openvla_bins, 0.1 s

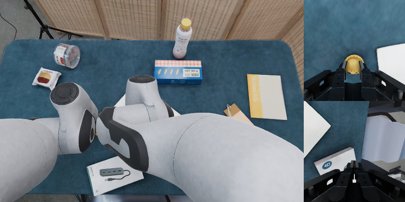R -45 215 715, -6 83 55, 10 55 -83, 1. L -219 104 812, -2 38 93, 76 -59 26, 23. Camera 842, 1 -37 -93

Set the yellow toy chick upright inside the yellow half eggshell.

128 128 128 128 128 128 0 128 128 128 128 128 128 1
